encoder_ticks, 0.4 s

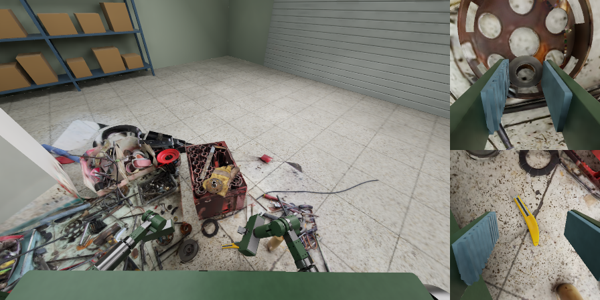R joints 95 -91 -109 -94 19 82 -46, 392 -80 193, 18 38 -91, 91 -42 0, 60. L joints -87 -83 118 -84 -5 78 -48, 432 339 37, -1 0 -100, 35 -94 -1, 28. Torso joints 272. Base. Camera 139 -1 1007, 73 0 -68, 0 -100 1
3134,1012,812,978,2261,2984,1521,60,1063,1101,3392,1097,1996,2936,1503,28,272,0,0,2048

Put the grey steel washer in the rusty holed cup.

3134,1012,812,978,2261,2984,1521,60,1056,1095,3392,1145,1996,2897,1507,0,272,0,0,2048
